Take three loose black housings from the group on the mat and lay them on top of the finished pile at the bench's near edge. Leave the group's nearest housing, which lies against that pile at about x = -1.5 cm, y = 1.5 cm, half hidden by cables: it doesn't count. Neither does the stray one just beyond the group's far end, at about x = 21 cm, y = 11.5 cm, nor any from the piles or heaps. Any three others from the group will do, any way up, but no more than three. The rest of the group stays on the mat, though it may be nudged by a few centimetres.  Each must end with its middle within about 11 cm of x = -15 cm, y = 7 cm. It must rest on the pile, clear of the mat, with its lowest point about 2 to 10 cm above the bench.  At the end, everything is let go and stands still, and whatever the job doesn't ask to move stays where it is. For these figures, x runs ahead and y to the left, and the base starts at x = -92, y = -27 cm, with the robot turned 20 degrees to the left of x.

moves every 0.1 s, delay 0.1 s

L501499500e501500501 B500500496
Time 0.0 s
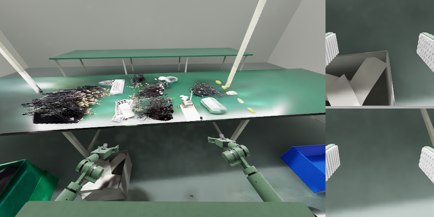C538 R607690389502568573600501496086e610642250 L393700379499566575600504497086e387644239 E500537

L504497501e502500504
L508493503498499500500e504500508
L511489504497498499500e506501512
L515484506498499499500e508500514
L517480505497498499500e510500516
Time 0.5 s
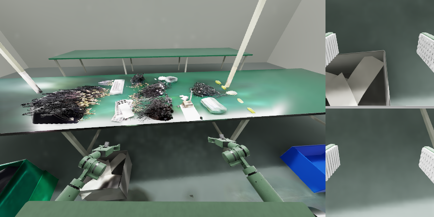C538 R607690389502568573600501496086e610642250 L398696380498569572600503499086e389644243 E500537

L519476504497497499500e512499519
L520472504497498499500e513498521
L520469502496497499500e514497524
L520465499496496499500e515496525
L520462496497497499500e516495525
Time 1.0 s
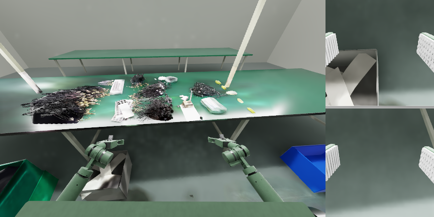C538 R607690389502568573600501496086e610642250 L408681380495575565600502505086e397643255 E500537

L519460493497496499500e516493526
L517458490496495499500e517491528
L516457487496496499500e518489528
L515457483497496499500e517489526
L513459480497495499500e517488525
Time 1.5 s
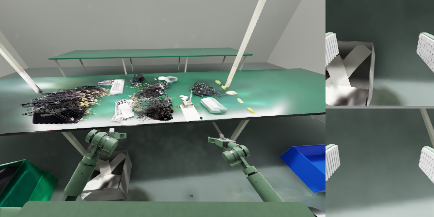C538 R607690389502568573600501496086e610642250 L416659371490581558599502514086e406638268 E500537

L511461478497495498500e517486524
L510463476497495498500e517485523
L508466474497496499500e516485521
L507468474497496499500e514485519
L506472474498496498500e513485517
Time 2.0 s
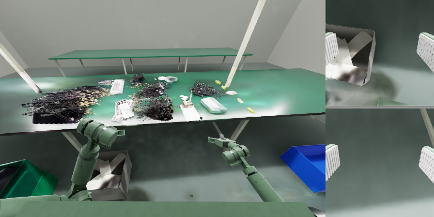C538 R607690389502568573600501496086e610642250 L421638355487586550597501524086e416630281 E500537

L504476476498497498500e512487514
L503481477498497499500e511487513
L503483481499498499500e509489510
L502487485499499499500e507491508
L501491489499499500500e505493506
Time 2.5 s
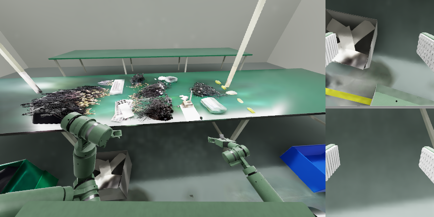C538 R607690389502568573600501496086e610642250 L422630344486588546596500528086e420625286 E500537

L501495494e503496504
L501498499e501499501
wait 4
B505501496
B510501491
B514502488
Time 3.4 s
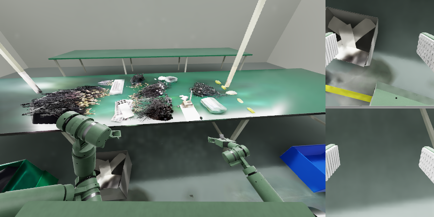C538 R608690389503568573600501495086e610642251 L423628343486588546596500528086e422623289 E500537

B518502485
B519503484
B519503484
B519503484
B518503484
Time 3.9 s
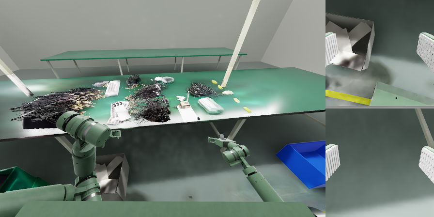C538 R610691393502568573600501496086e613643254 L425630346486588546596500529086e425624291 E500537

B518503484
B519503483
B519503483
B519503483
B519503484
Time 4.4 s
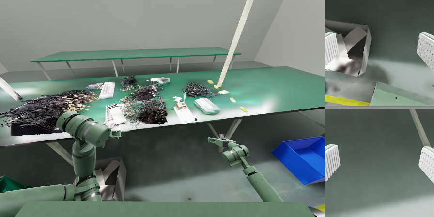C538 R610691389503568573600501495086e613643251 L425630343486588546596500528086e424624288 E500537

B518503484
B518503484
B518503483
B519503483
B519503483
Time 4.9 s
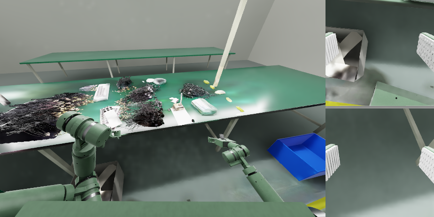C538 R611690390502568573600501497086e615642252 L426629342486588546596500529086e426623287 E500537

B519503484
B519503484
B519503484
B518503484
B518503484
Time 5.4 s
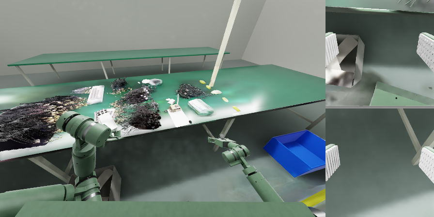C538 R612694389502568573600501496086e615646250 L427632343486588546596500529086e426627288 E500537

B518503483
B519502483
B519502483
B519502484
B519502484
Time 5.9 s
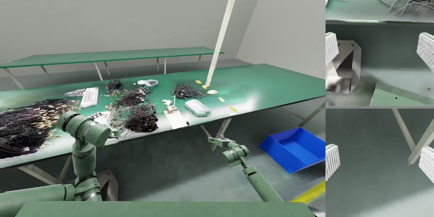C538 R610689391502568573600501496086e613641253 L425627345486588546596500529086e424622290 E500537

B519501484
B519501483
B519501483
B519501483
B519501484
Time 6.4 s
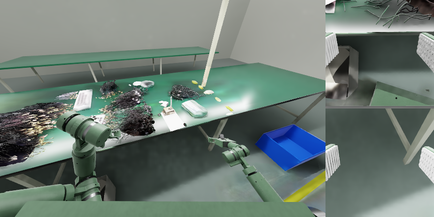C538 R610690392503568573600501496086e613642253 L425628346486588546596500528086e424623291 E500537

B519501484
B519501484
B519501484
B519501483
B519501483
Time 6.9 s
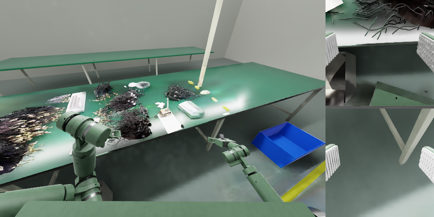C538 R612690393502568573600501497086e616642254 L427629344485588546595500530086e427623290 E500537

B519501483
B519501484
B519502484
B519502484
B519502483
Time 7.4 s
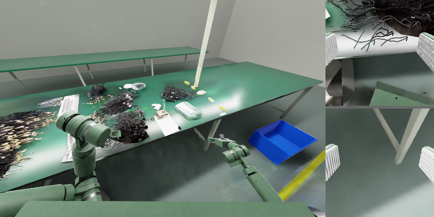C538 R609691391502568573600501496086e612642253 L424629345486588546596500529086e423624290 E500537

B519501483
B519501484
B519501484
B519501484
B519501483
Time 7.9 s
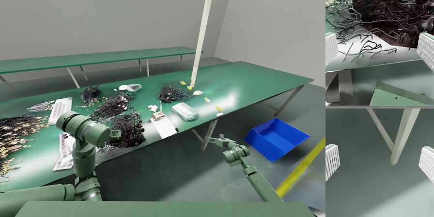C538 R610689392502568573600501496086e613640254 L425627346486588546596500529086e424622291 E500537

B519501483
B519501483
B519501484
B519501484
B519502484
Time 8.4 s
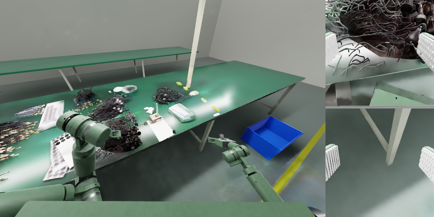C539 R610693389503568573600501496086e612645250 L424632343486588546596500528086e424626288 E500537

B519502484
B519502483
B519501483
B519501483
B519501483
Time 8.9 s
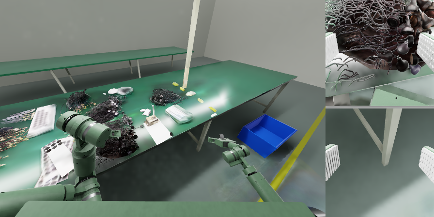C538 R610691390502568573600501496086e613642252 L425629344486588546596500529086e424624290 E500537

B519501484
B519501484
B519502484
B519502484
B519502483
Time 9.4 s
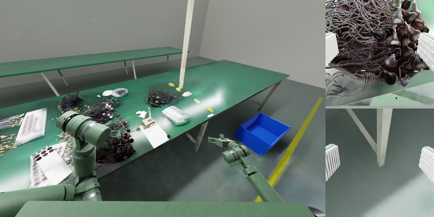C538 R609688387502568573600501496086e613640248 L424627340486588546596500529086e424621286 E500537

B519501484
B519501483
B514501488
B509501493
B505500496
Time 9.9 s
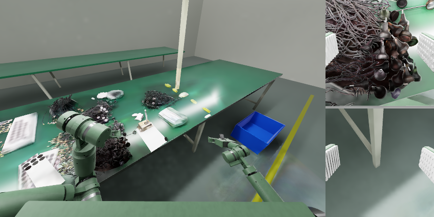C537 R606690391502568573600501496086e609642253 L421628345486588546596500529086e420623289 E500537

hold
hold
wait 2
L501500503e500499501
L502500512499500502500e498496505
L504500522498501503500e496493510
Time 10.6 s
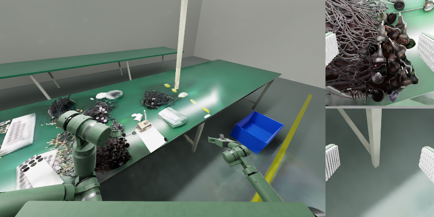C538 R608690390502568573600501497086e612641251 L424628345484588545596502529086e422621289 E500537

L506502530497502503500e494489514
L507506536496501503500e492487516
L508510538494501502500e492484518
L508514536493500500500e492482518
L508517532492499497500e492482517
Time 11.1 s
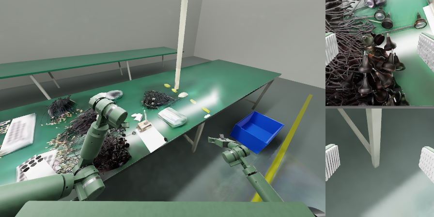C538 R608690390502568573600501497086e612641251 L428633364483591537596508526086e419614297 E500537

L509519527491499495500e492481516
L508518522491498494500e493482514
L507515516492497493500e494484512
L506511510494497494500e495489508
L503506505497498497500e497494504
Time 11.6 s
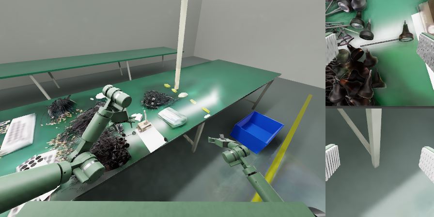C538 R608690390502568573600501497086e612641251 L433642375493597521596501529086e415606304 E500537

L501502502e499499501
hold
hold
hold
hold
L505504501499500499460
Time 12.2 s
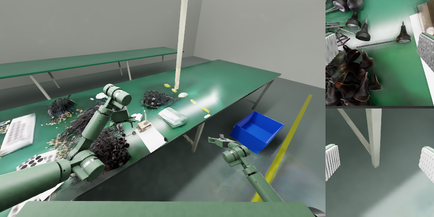C538 R608690390502568573600501497086e612641251 L433643375493598521596500529086e415604305 E500537

L509508502498500499460
L510508502497500499460
L510508502497500499477
L510508502498499499500
L510507502498499499500
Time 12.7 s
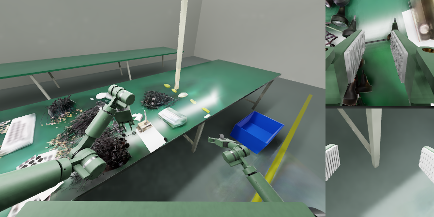C538 R608690390502568573600501497086e612641251 L439647376495599516595500530031e417602305 E500537

L506504501
L505504501498500500500
L507506501
L506505501499500499500
L505506501498500499500
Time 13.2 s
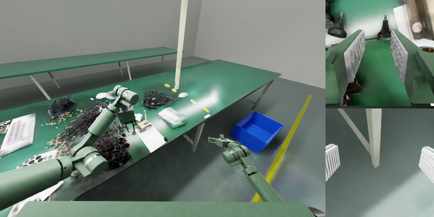C538 R608690390502568573600501497086e612641251 L442650377496599513595500530031e419600306 E500537

L504506501
L504505501
L503505501
L501505500
L500505500
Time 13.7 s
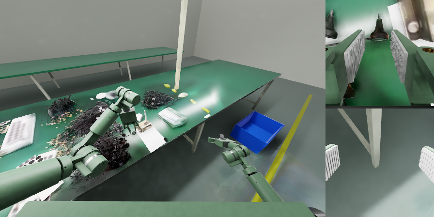C538 R608690390502568573600501497086e612641251 L444653377496599512595500530031e420599306 E500537

L501505500
L500505499
L500504500
L500504500
L500503500
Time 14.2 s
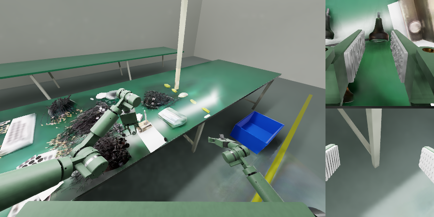C538 R608690390502568573600501497086e612641251 L444655377496599512595500530031e420600306 E500537

L500503500
L500503500
L500503500
L500502499
L500502499
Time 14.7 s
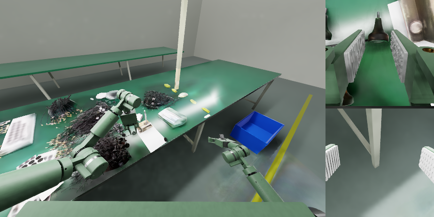C538 R608690390502568573600501497086e612641251 L444656377496599512595500530031e420601305 E500537

L500503500
L500503500
L500503500
L500503500
L500503500
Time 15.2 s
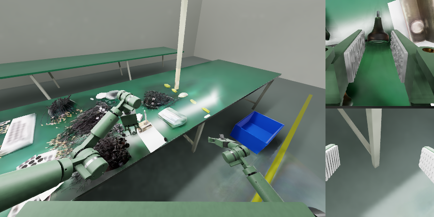C538 R608690390502568573600501497086e612641251 L445658378496599512595500530031e420602305 E500537

L500503500
L499502500
hold
hold
hold
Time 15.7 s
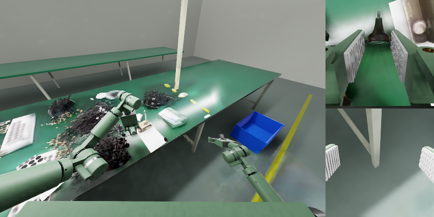C538 R608690390502568573600501497086e612641251 L444658378496599512595500530031e419602305 E500537

hold
L500500500499500500495
L500500500499500500495
L500499500500500500495
L500500500500500500489
L500495500500500500495
L500489499500500500489
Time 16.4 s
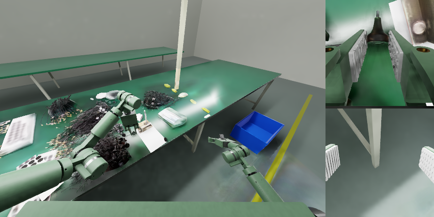C538 R608690390502568573600501497086e612641251 L444657378496599511595500530026e420601305 E500537

L501487500500500500495
L501487501500500500495
L500487501500500500495
L500488500500500500505
L500493500
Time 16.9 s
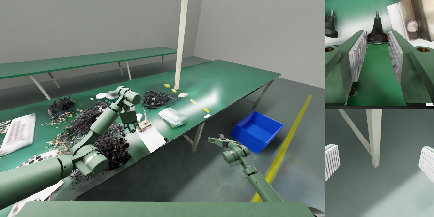C538 R608690390502568573600501497086e612641251 L444650377496599512595500530026e420598307 E500537

hold
hold
hold
L499499500e500500500
L494495499501502500500e501503498
L488491497502504501500e502509495
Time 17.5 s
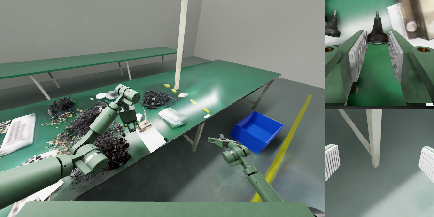C538 R608690390502568573600501497086e612641251 L442648377496599513596500528026e421600306 E500537

L482489493503504501500e502512493
L475487489503504501500e502516490
L468489484502503501500e503517488
L463490477502502501500e504519487
L459493469e504520485
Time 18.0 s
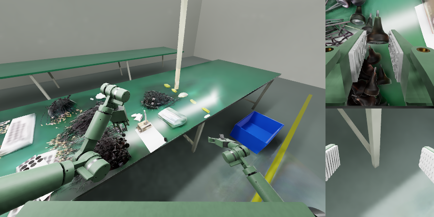C538 R608690390502568573600501497086e612641251 L427642370494598518598502522026e422607301 E500537

L458498462499498500500e504519485
L460502457498496500500e504517485
L465504455498496499500e504516485
L471506455497495497500e503513487
L478507459497495497500e502511489
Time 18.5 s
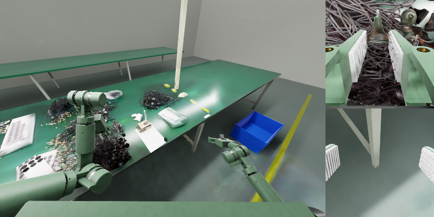C538 R608690390502568573600501497086e612641251 L406642346495599514596501528026e424615293 E500537

L485506469497497498500e502508491
L492504482e501504495
L498502494e501502498
hold
hold
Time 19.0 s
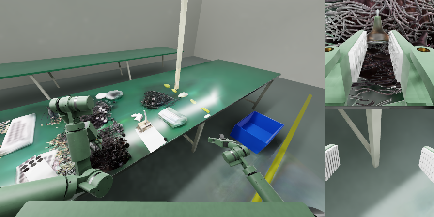C538 R608690390502568573600501497086e612641251 L402644337496599511595500530026e424618290 E500537

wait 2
L500502500
L500503500
L500503499
L500503500
L500503500
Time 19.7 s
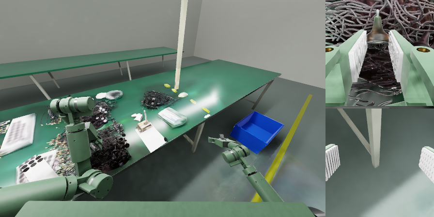C538 R608690390502568573600501497086e612641251 L402645337496599511595500530026e424619289 E500537

L500503500
hold
L500502500
L500502500
L500502499
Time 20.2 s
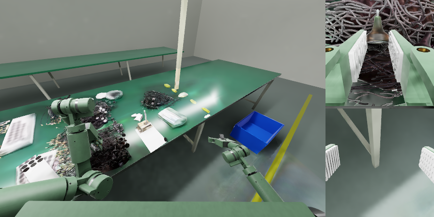C538 R608690390502568573600501497086e612641251 L402646337496599511595500530026e425619289 E500537

L500503499
L500503500
L500502500e505499498
L500502500e505499498
L501503500
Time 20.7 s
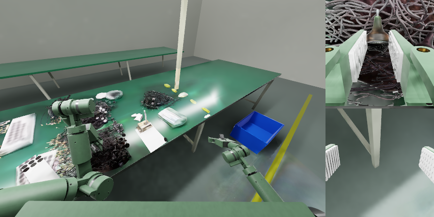C538 R608690390502568573600501497086e612641251 L402647337496599511595500530026e426620288 E500537

hold
hold
hold
hold
L500500500500499500514
L500499500500499500507
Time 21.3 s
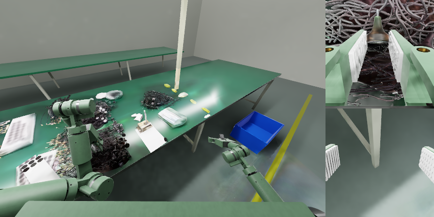C538 R608690390502568573600501497086e612641251 L402648337496599511595500531028e426619288 E500537

L500494500
L500490500
L500488501
L500488501
L500488501
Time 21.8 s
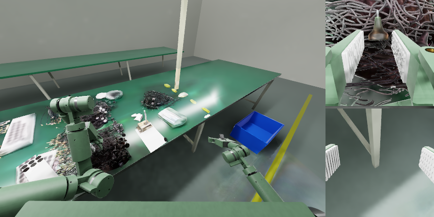C538 R608690390502568573600501497086e612641251 L402643337496599511595500531033e426617290 E500537

L499487501
L499493500
hold
hold
hold
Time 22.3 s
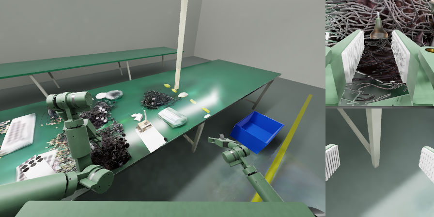C538 R608690390502568573600501497086e612641251 L402640337496599511595500531033e425615293 E500537

L502499506500501501500e499499501
L506499522501505502500e496497505
L513500539503508503500e493495508
L521503548503509503500e491493510
L529508550501509502500e490490512
L534513546500509500500e489489513
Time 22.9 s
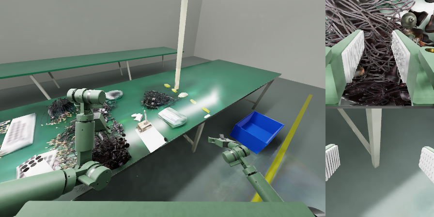C538 R608690390502568573600501497086e612641251 L412642359494599515599503517033e422612297 E500537

L535517537498507498500e489489512
L531519526497504498500e490490511
L523516516498503498500e492493508
L513510508498501499500e495496505
L504504503e498497503
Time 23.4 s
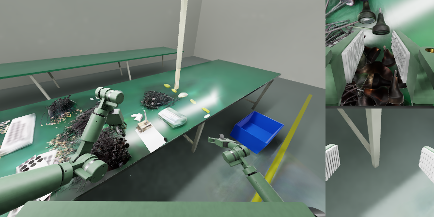C538 R608690390502568573600501497086e612641251 L427650372499599512600500508033e417608302 E500537

hold
hold
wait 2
L500503500
L500506500500499500500
L500507500500498500500
